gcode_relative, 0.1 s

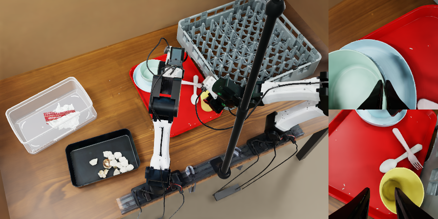R 229 -69 135, 66 23 -72, 45 -89 12, 28. L 478 7 71, 69 -7 -72, -37 -89 -26, 6. Camera -374 388 1282, 47 -20 -86, -41 -91 0

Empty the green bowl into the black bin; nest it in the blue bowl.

T1 G91 G1 X0.0 Y0.0 Z0.0 A0.0 B0.0 C0.0 S27.7
T2 G91 G1 X0.0 Y0.0 Z0.0 A0.0 B0.0 C0.0 S0.0
